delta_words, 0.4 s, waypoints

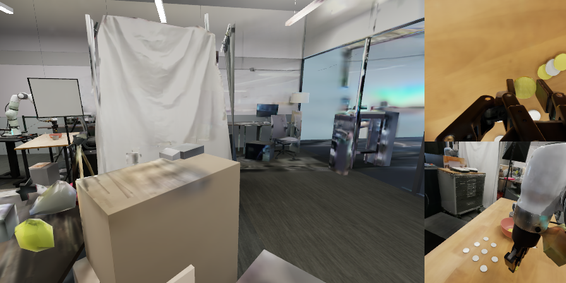R -2666 523 3462, 0 100 0, -8 0 100, 27. Camera 615, 0 20 98, 100 0 0

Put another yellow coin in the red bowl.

R right 85 up 13 near 112 cw 10 tipright 1 close 27
